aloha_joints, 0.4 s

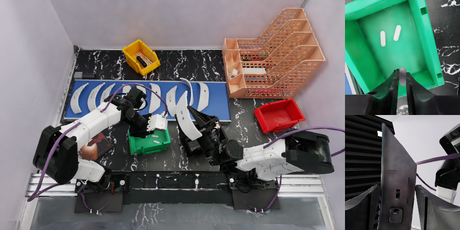R joints 79 73 15 85 46 112, 153 -17 315, 82 48 32, -13 69 -72, 48. L joints -32 78 52 -53 26 61, 178 137 90, -8 -47 -88, -99 11 2, 8. Camera -203 36 946, 49 -2 -87, -2 -100 1
[-0.566, 1.356, 0.903, -0.917, 0.447, 1.062, 0.09, 1.383, 1.278, 0.263, 1.478, 0.801, 1.954, 0.54]

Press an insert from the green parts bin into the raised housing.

[-0.571, 1.319, 0.982, -1.050, 0.446, 1.049, 0.00, 1.383, 1.278, 0.263, 1.478, 0.801, 1.954, 0.07]
